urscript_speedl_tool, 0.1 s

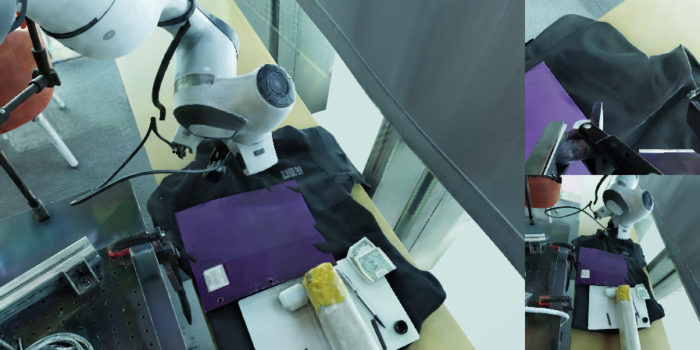R -103 729 578, -37 88 30, 28 -21 94, 80. Camera 862, 0 81 59, 100 0 0

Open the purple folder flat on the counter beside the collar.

speedl(in_tool([-0.023, -0.037, 0.037, 0.39, 0.05, 0.60]), a=5)
rq_move(10)
